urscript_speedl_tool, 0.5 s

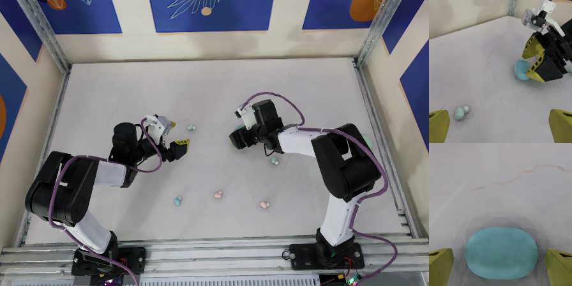R 84 923 588, -40 73 55, 81 1 58, 73. L -120 840 528, 78 24 57, 60 -9 -79, 76. Camera 959, -1 86 51, 100 2 0

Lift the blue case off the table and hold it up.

speedl(in_tool([-0.007, 0.001, 0.016, -0.01, 0.01, 0.01]), a=5) # right
rq_move(51) # right
speedl(in_tool([0.000, 0.000, 0.000, 0.00, 0.00, 0.00]), a=5) # left
rq_move(49) # left
